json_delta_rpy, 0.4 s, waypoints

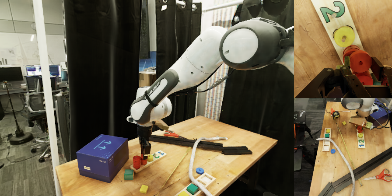R 672 -5 64, 1 3 -100, -88 48 0, 36. Camera 143 480 537, 70 -67 -24, -70 -71 -2

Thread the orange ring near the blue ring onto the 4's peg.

{"arm": {"position": {"x": -0.6, "y": -2.2, "z": 5.4}, "rotation": {"roll": -1.5, "pitch": 0.7, "yaw": -0.5}, "grip": 0.32}}
